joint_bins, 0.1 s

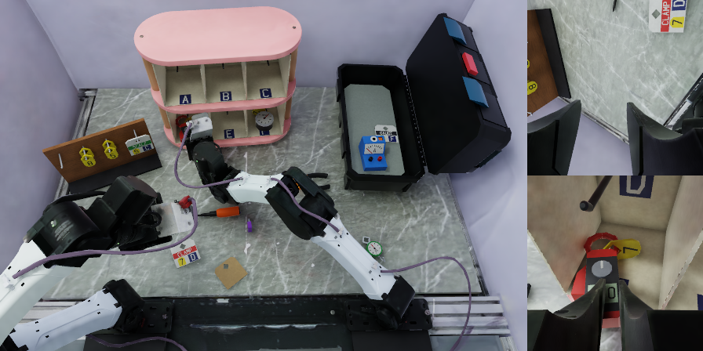R joints 51 153 109 41 31 2, 499 187 77, 94 35 -3, 34 -94 -3, 10. L joints -44 45 64 -81 -13 36, 145 244 229, 50 -18 -84, -85 -27 -45, 41. Camera -185 13 961, 52 -3 -85, -2 -100 2

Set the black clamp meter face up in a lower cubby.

128 128 128 128 129 128 29 128 128 128 128 128 128 123
